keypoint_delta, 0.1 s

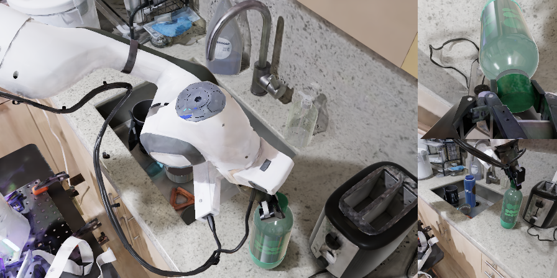R 137 732 422, 43 90 3, -7 0 100, 42. Camera 969, 0 78 63, 100 0 0

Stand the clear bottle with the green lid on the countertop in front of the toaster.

R498502500495502540500502460
